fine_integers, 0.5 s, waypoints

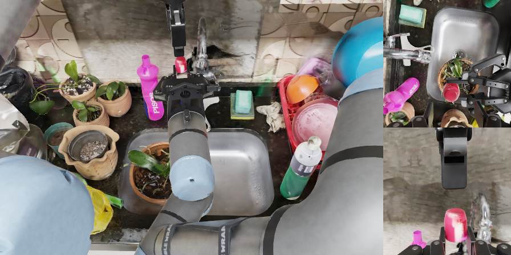R 555 8 478, 99 11 -3, 11 -99 -2, 28. L 555 12 551, 1 0 -100, -99 -15 -1, 56. Camera -2 -45 948, 63 4 -78, 3 -100 -3
55465,762,47808,-21857,-1065,-21263,2796,55526,1188,55073,-23829,20412,-108,5609

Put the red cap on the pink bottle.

55384,1117,48491,-21476,-1459,-21632,15,55540,1187,55061,-23820,20426,-101,5630
